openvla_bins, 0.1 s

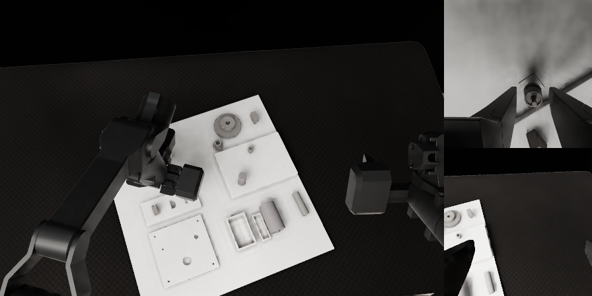R 246 17 528, -3 -44 90, 100 -2 2, 86. L -128 73 784, 2 34 94, 97 23 -11, 25. Camera 779, 0 -42 -91

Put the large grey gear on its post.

128 128 128 128 128 128 255 128 126 124 129 128 128 67
